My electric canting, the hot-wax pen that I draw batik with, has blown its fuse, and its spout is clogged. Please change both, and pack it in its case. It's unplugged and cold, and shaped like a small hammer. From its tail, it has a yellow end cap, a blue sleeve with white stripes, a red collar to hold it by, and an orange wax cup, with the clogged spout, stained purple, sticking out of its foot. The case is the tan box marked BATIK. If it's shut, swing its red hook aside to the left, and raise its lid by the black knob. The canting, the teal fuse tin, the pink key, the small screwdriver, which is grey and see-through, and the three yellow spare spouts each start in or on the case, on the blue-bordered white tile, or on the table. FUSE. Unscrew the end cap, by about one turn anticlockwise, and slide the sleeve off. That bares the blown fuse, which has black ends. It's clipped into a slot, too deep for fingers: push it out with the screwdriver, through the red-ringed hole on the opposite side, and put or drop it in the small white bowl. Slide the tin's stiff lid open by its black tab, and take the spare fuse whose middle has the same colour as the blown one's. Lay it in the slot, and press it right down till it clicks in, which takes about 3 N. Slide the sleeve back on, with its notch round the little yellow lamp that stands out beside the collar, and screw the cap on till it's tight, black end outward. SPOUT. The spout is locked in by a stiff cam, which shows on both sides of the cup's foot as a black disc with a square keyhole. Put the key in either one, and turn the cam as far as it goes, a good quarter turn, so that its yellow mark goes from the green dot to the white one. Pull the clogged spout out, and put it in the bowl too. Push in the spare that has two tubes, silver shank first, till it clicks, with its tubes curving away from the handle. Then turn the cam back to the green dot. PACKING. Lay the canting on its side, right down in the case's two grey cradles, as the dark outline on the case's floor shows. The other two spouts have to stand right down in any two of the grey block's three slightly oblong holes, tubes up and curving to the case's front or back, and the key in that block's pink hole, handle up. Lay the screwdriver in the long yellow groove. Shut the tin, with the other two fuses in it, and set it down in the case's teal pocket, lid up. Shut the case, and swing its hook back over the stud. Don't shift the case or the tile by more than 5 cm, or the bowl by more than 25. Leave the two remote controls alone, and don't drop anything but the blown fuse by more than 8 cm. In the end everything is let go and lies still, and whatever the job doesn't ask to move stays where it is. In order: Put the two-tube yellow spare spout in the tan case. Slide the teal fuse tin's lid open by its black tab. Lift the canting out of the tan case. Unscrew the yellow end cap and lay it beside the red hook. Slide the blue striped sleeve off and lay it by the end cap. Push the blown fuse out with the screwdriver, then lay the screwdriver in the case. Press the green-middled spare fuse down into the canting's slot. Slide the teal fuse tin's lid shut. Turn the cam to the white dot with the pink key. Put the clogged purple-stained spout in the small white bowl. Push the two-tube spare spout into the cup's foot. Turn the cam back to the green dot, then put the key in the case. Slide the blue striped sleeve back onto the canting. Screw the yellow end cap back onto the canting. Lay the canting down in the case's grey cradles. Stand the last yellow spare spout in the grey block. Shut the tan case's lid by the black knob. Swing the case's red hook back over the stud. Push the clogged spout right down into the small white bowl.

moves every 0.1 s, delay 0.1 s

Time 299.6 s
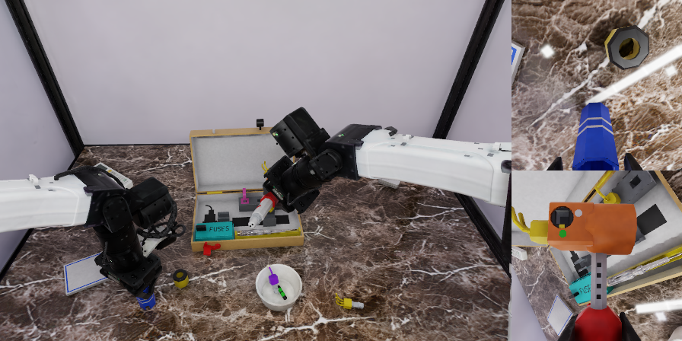C541 R507631381459580543567559455030 L443652341499600499585500448048

L504506503
L504506502
L504505502
L503503501
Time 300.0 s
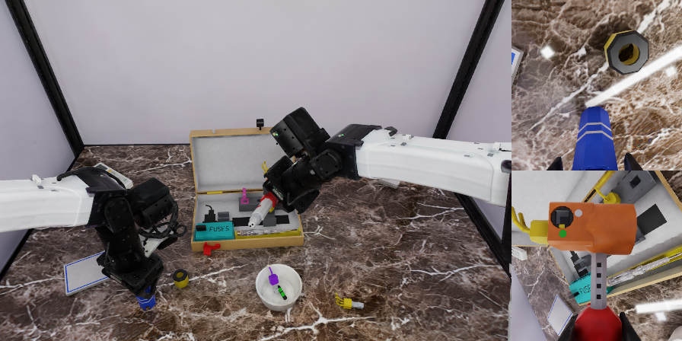C541 R507631381459580543567559455030 L443654342499600499585500448048

L502501501
hold
hold
L500500500500500500475
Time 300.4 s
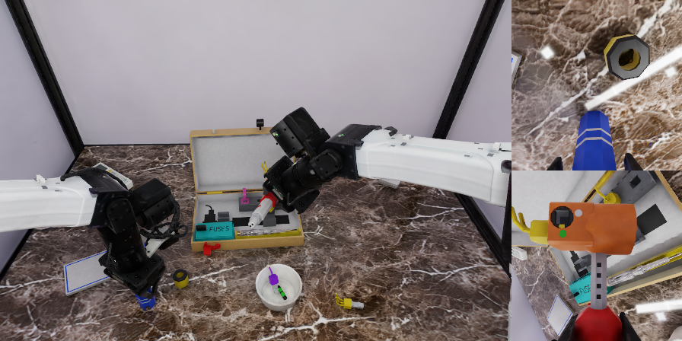C541 R507631381459580543567559455030 L444654342499600500585500448048

L500500500500500500475
L500500500500500500484
L500500500500500500495
L500500500500500500495
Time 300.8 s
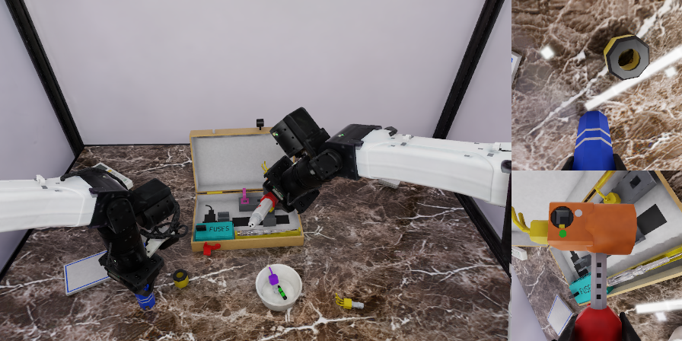C541 R507631381458580543567559455030 L444654342499600499585500448029

L500500500500500500495
L500500500500500500505
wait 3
R499500500 L500491499
R497500500 L500482499
R496500500 L503470499506499497500
R495500500 L508459499512497493500
R495499500499501500490 L514452497519496489500
R495497501 L519450496522493487500
R494495502 L521455495523491488500
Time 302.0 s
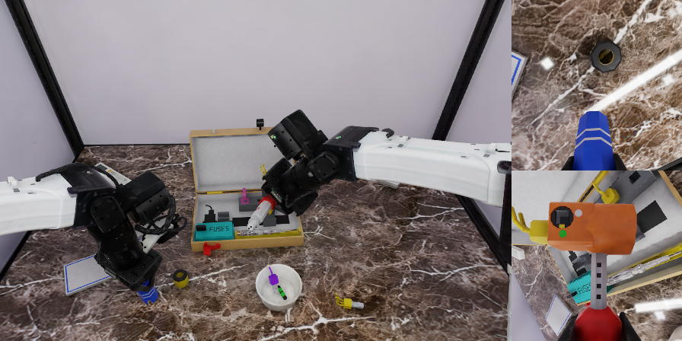C541 R507633380459581542567558454030 L448643340509599511584499446029

R494492502 L521461495523489488500
R494491501 L523465498524488488500
R495492501500501501490 L524465500524486486500
R496493501 L526464502525485485500
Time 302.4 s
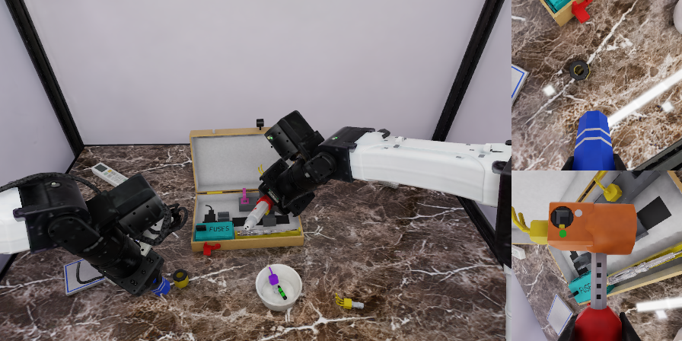C541 R505632380458581542567559454030 L455633334518594530585500448029

R496494502 L527463503526485484500
R495494501 L528462504526485483500
R495493501 L528460506527485482500
R495493500500500501490 L530458508527484480500
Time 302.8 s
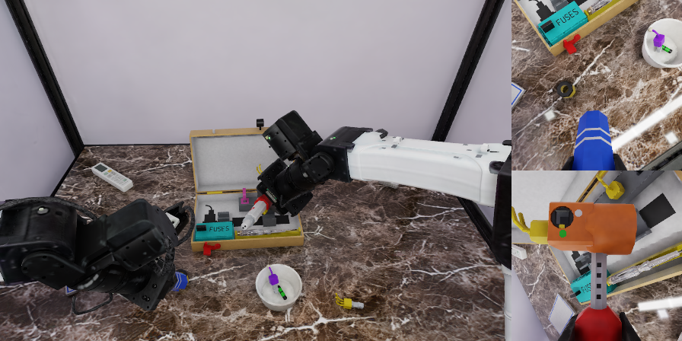C541 R504633381458580542566559453030 L464626330526583549587502451029

R496493500 L531456508528484479500
R496493501 L534456510528484479500
R495493501 L536455511528485478500
R495493501 L527459513522487481500
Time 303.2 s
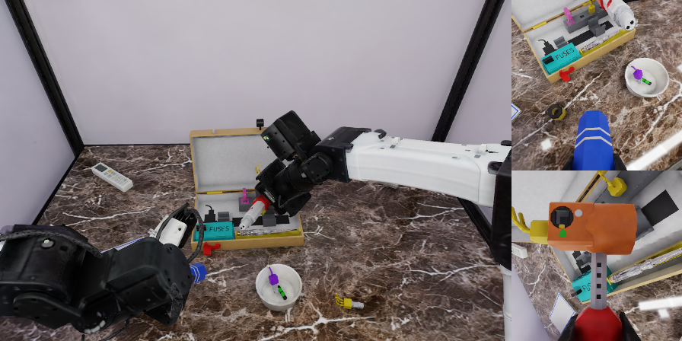C541 R503632380457580542566559453030 L473621328531568567590503456029

R495493500499501500490 L526459515521488480500
R496493500 L525460517519489480500
R496493500 L527463515519490481500
R498494500 L522469517516491483500
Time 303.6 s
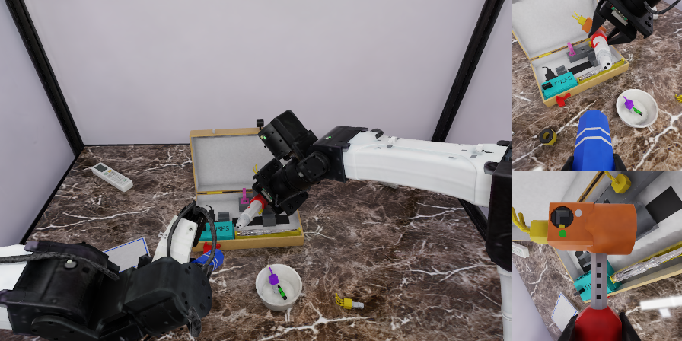C541 R502632381457580542565559453030 L480617330533553578592499462029

R500495500 L516474518513492486500
R500495500 L510478518510493489500
R500495501 L505483517509494492500
R500495501 L502488518508494494500
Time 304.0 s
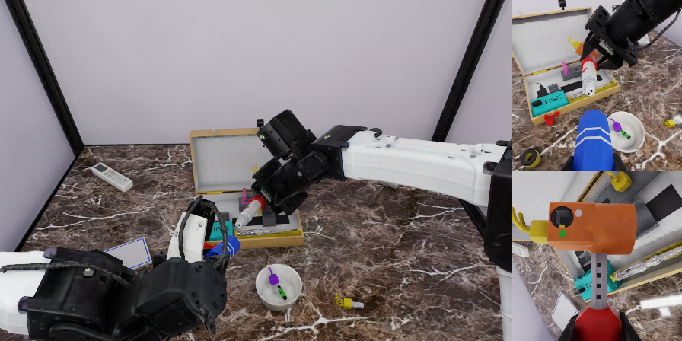C541 R501631380457580541565559452030 L486613332536545582593493463029

R500498500 L500491519507494495500
L500492518507494495500
L500491516506494495500
L499491513506495496500
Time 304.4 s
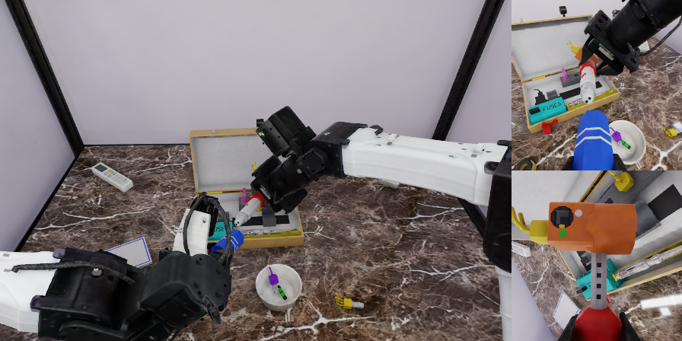C541 R501631380458581541565559452030 L487614335536542583593492464029

L498490511505495496500
L496490510504495497500
L495490510504495497500
L495491509504495497500
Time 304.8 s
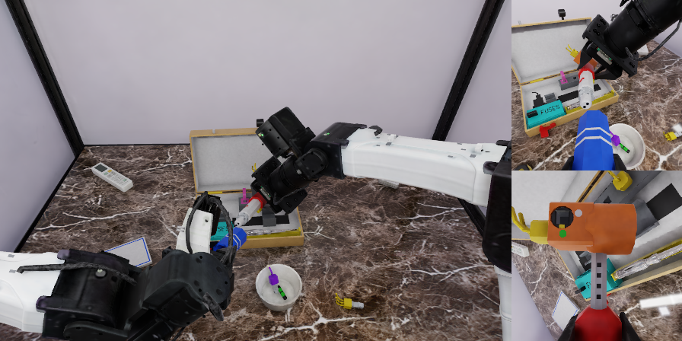C541 R501631380458581541565558452030 L487614336537541584593492463029

L495491509504495497500
L495492508503495497500
L496494505502496498500
L498496503
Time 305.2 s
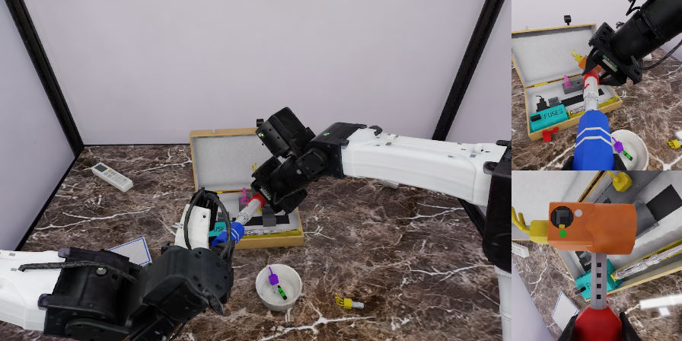C541 R501631380458581541565558452030 L486612338534538586594492467029

L499497501
hold
hold
hold
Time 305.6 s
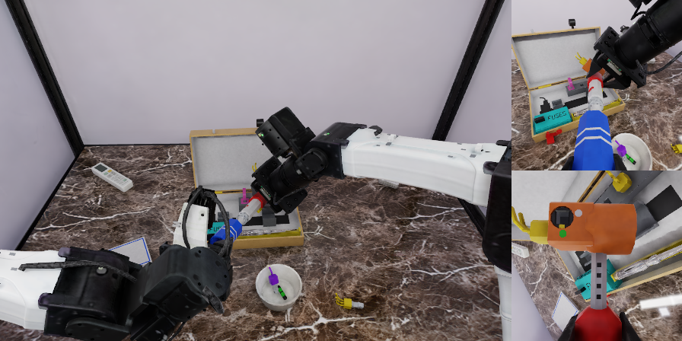C541 R501631380458581541565558452030 L486612338533537587594492468029

hold
hold
hold
hold
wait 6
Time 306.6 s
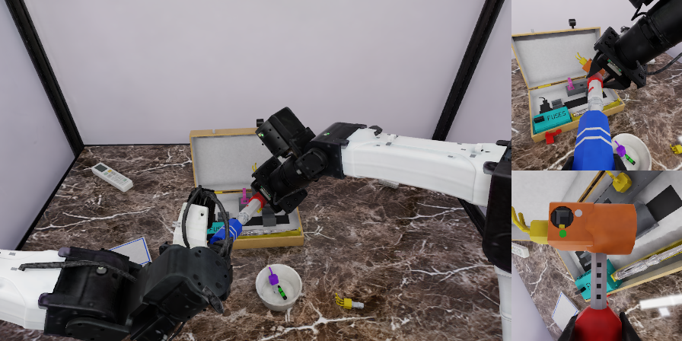C541 R501631380458581541565558452030 L486611338533537587594491468029

hold
hold
hold
L501501500
L502500500498500500500
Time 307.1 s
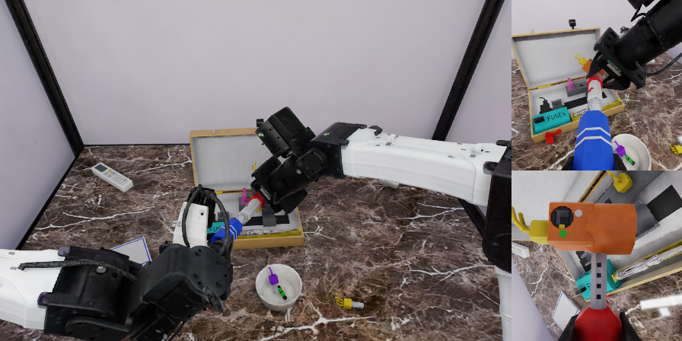C541 R501631380458581541565559452030 L486611338533537587594491468029

L503500501
L503501502
L503505502
L503509503
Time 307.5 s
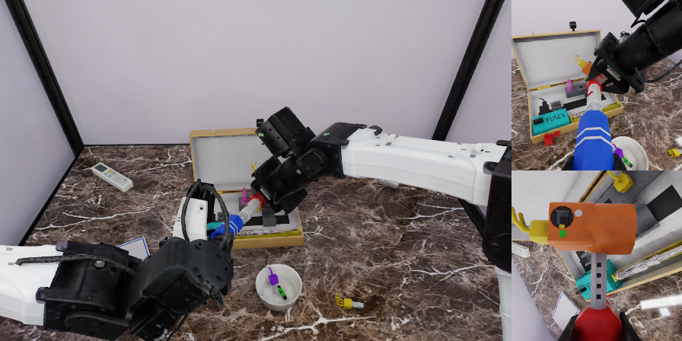C541 R501631380458581541565559452030 L486610339533537587594489469029

L504509503
L505509503
L505508503
L506507503
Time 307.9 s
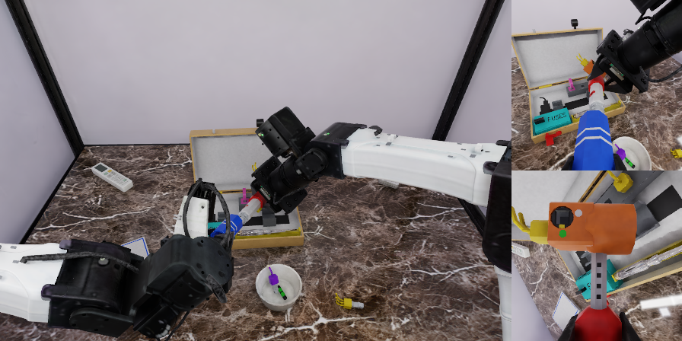C541 R501631380458581541565559452030 L486611340532538587595490470029

L506506505
L507507506
L507507504
L507508504
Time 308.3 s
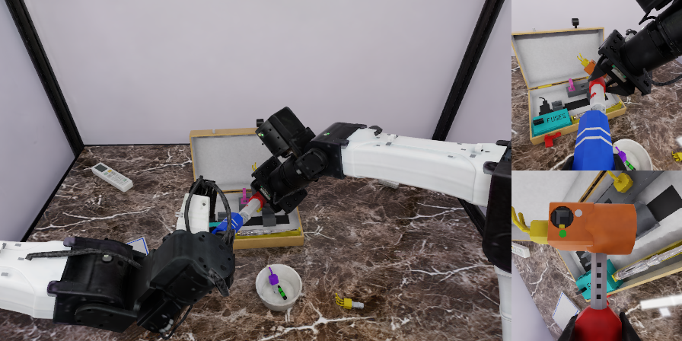C541 R501631381458581542565559452030 L486611342532539587595489470029

L508508505
L507507505
L506507503
L505506501
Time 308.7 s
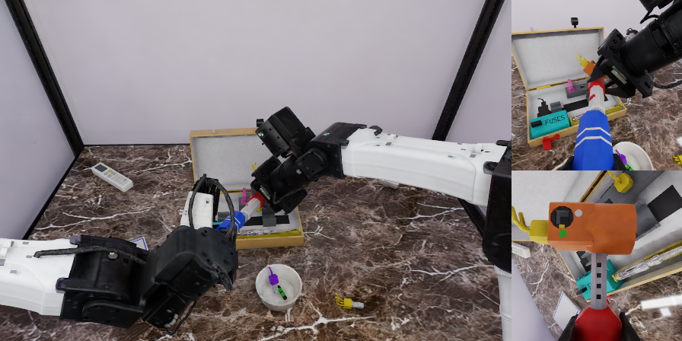C541 R501631381458581542565559452030 L487612343532539587595489470029

L505505499
L504506499
L504506500
L503505499
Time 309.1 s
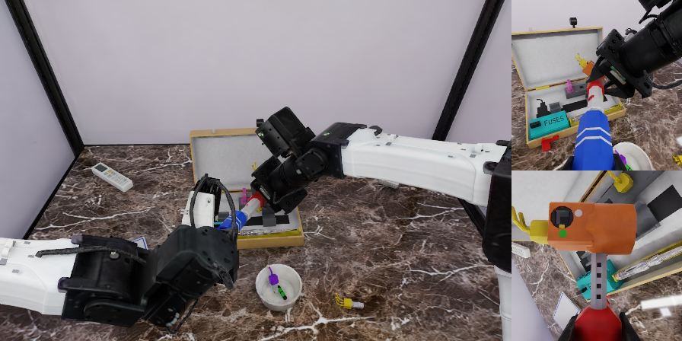C541 R501631381458581542565559452030 L488612343532538586595489469029

L502505499
L500505499
L499505499
L499504499
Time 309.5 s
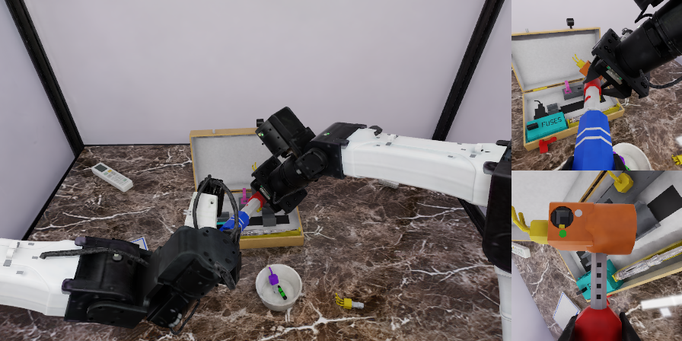C541 R501631381458581542565559452030 L489613343533538586594489468029

L499503499
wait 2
L500501501
L500502502
L500502503
L500502504
